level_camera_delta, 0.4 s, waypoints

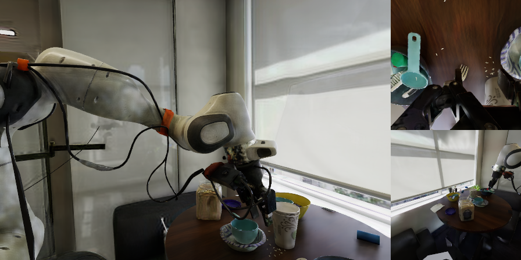R 174 272 569, 29 96 3, -39 9 91, 50. Camera 424, 0 6 100, 100 1 0

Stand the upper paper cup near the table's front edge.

R600486605507504506501
